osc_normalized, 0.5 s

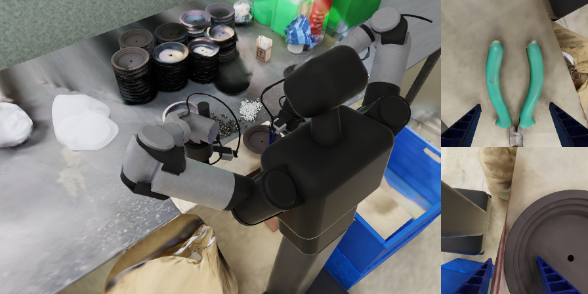R 230 -94 35, -7 46 -88, 99 15 0, 51. L 289 195 20, -4 -8 -100, -90 44 0, 78. Camera -265 529 987, 51 -38 -78, -60 -80 0

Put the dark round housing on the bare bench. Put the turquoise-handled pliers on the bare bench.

[-0.003, 0.001, -0.001, -0.003, -0.004, 0.002, 0.83, 0.000, 0.000, -0.003, 0.000, 0.000, 0.000, 0.29]
